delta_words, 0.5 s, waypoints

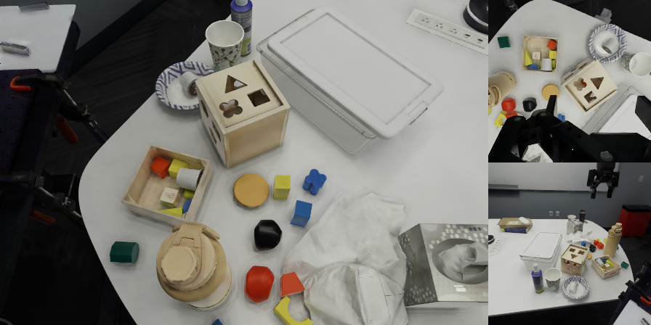R -90 144 354, -10 99 7, 21 -5 98, 88. Camera 612, 0 89 46, 100 0 0

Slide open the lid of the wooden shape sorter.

R right 35 down 82 away 11 tipnear 2 cw 15 tipright 1
